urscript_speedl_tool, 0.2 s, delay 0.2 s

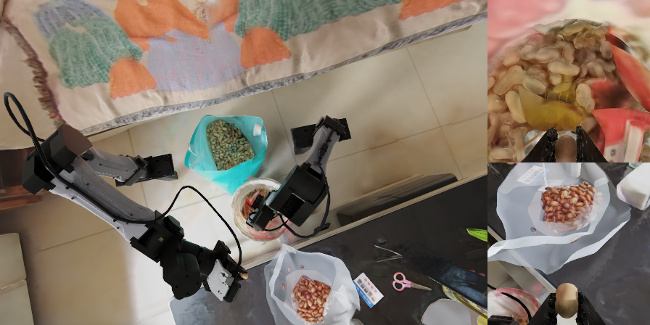R -6 617 -211, 79 47 -41, -46 0 -89, 15. L 75 1032 -79, -16 97 -17, -82 -3 57, 15. Camera 1168, 0 99 13, 100 0 0

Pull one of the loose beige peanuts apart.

speedl(in_tool([0.000, 0.000, 0.000, 0.00, 0.00, 0.00]), a=5) # right
rq_move(224) # right
speedl(in_tool([0.001, -0.001, -0.001, 0.00, 0.00, 0.00]), a=5) # left
rq_move(172) # left
